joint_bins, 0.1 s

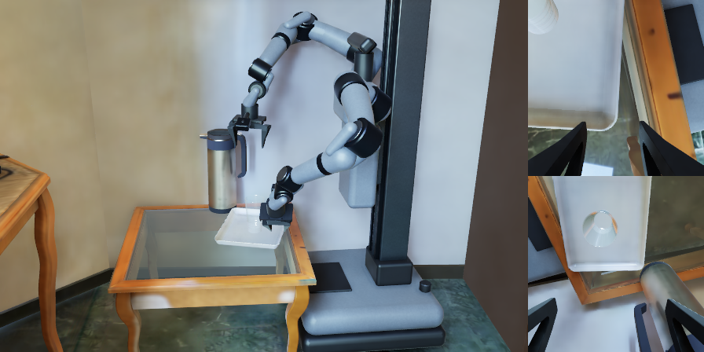R joints -113 32 -98 -106 77 59 -28, 345 -65 314, 2 -1 -100, 95 -31 2, 89. L joints -37 71 -73 -123 1 13 -43, 269 112 81, -12 -48 -87, -98 22 2, 41. Camera 493 1797 880, -10 -93 -34, -99 11 0

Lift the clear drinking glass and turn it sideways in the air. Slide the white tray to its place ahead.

133 124 126 127 127 125 135 253 133 125 130 134 127 119 128 118
